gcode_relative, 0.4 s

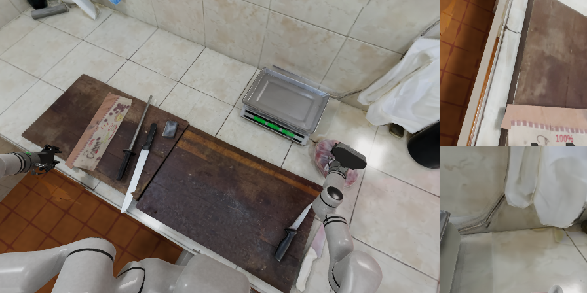R 697 -227 103, 88 -13 -46, -15 -99 0, 49. L 139 685 168, 33 34 -88, 88 21 42, 32. Camera 130 24 927, 38 20 -90, 47 -88 0

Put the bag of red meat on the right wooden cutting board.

T1 G91 G1 X1.1 Y0.1 Z-3.2 A-0.1 B-0.4 C-0.1 S50.9
T2 G91 G1 X0.0 Y0.0 Z0.0 A0.0 B0.0 C0.0 S31.6
